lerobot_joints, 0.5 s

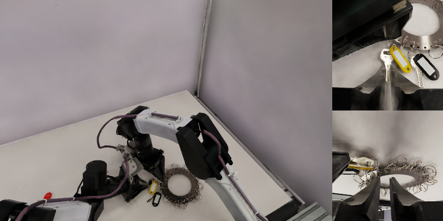R joints 23 138 115 -80 1 -10, 354 -164 36, -17 -9 -98, 54 -84 -1, 16. L joints -38 129 68 39 43 14, 349 -105 26, 9 -94 -33, -99 -11 2, 6. Camera -33 0 714, 67 -33 -66, -44 -90 0
{"right_j1.pos": 23.2, "right_j2.pos": 137.5, "right_j3.pos": 115.5, "right_j4.pos": -79.8, "right_j5.pos": 1.4, "right_j6.pos": -10.2, "right_grip.pos": 18, "left_j1.pos": -38.3, "left_j2.pos": 129.0, "left_j3.pos": 67.5, "left_j4.pos": 38.9, "left_j5.pos": 42.9, "left_j6.pos": 14.1, "left_grip.pos": 7}

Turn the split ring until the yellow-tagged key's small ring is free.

{"right_j1.pos": 24.3, "right_j2.pos": 138.3, "right_j3.pos": 117.5, "right_j4.pos": -81.3, "right_j5.pos": 1.8, "right_j6.pos": -9.7, "right_grip.pos": 18, "left_j1.pos": -38.3, "left_j2.pos": 129.0, "left_j3.pos": 67.5, "left_j4.pos": 38.9, "left_j5.pos": 42.9, "left_j6.pos": 14.1, "left_grip.pos": 0}
